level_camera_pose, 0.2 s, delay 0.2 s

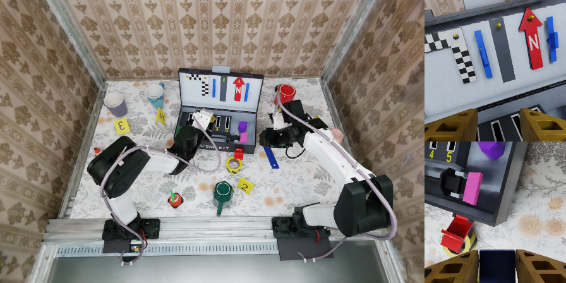R 197 765 449, -36 87 34, 93 32 15, 27. L -27 737 548, 36 10 93, 92 15 -37, 31. Camera 901, -1 86 51, 100 1 0
R549691362464587534593532515027 L493684387536510593592515463031

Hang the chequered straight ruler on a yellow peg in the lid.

R542684362448583523585553499017 L498670369557498582579527446040
